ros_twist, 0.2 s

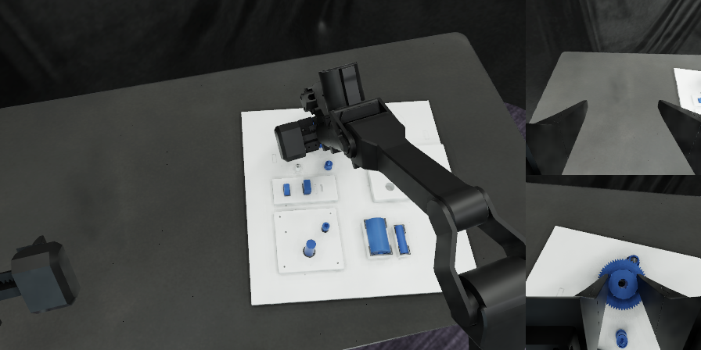R 569 -209 49, 61 4 -79, 7 -100 0, 30. L 357 241 291, 77 -2 -64, -1 -100 2, 86. Camera 152 -6 749, 44 -10 -89, -25 -97 -1

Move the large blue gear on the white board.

right_twist: {linear: {x: 0.008, y: 0.001, z: -0.007}, angular: {x: 0.00, y: 0.27, z: 0.00}}
right_gripper: {position: 0.024}
left_twist: {linear: {x: 0.000, y: 0.000, z: 0.000}, angular: {x: 0.00, y: 0.00, z: 0.00}}
left_gripper: {position: 0.086}
